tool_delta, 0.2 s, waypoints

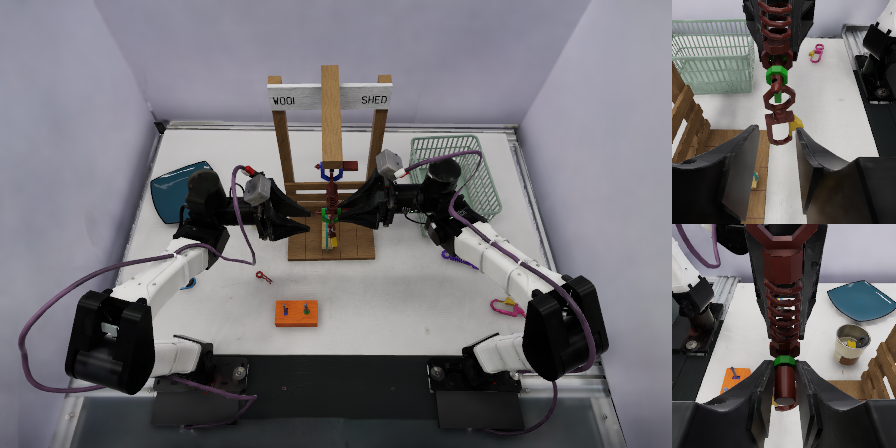R 24 664 425, -100 1 -3, -3 1 100, 16. L -58 696 423, 100 0 3, 3 -1 -100, 29. Camera 956, 1 86 51, 100 -1 0

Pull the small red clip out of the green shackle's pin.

R500500500500500500484 L500500500500500500501
